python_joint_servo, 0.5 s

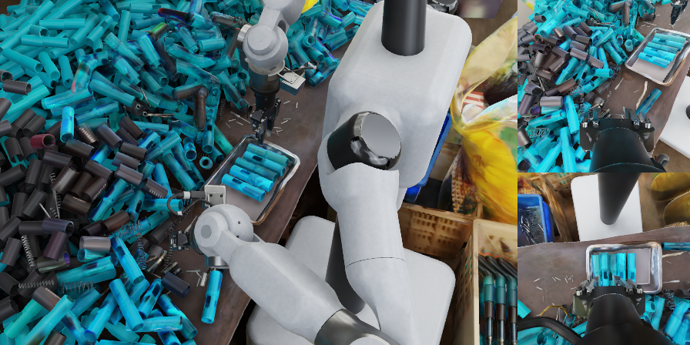R joints -130 -59 79 125 0 -4 -55, 288 -84 120, 0 0 -100, 11 99 0, 34. L joints 121 -31 -68 -137 -17 38 36, 306 279 139, 47 -28 -84, -80 -55 -26, 55. Camera -105 830 1217, 26 -57 -78, -91 -41 0
right.servo_j([-2.264, -1.032, 1.380, 2.181, 0.005, -0.067, -0.959])
right.gripper.move(0.034)
left.servo_j([2.110, -0.534, -1.192, -2.389, -0.292, 0.657, 0.632])
left.gripper.move(0.055)

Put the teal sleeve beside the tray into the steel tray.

right.servo_j([-2.043, -0.562, 1.075, 2.286, -0.283, 0.255, -0.964])
right.gripper.move(0.050)
left.servo_j([2.152, 0.203, -1.108, -2.336, -0.387, 0.706, 0.621])
left.gripper.move(0.050)
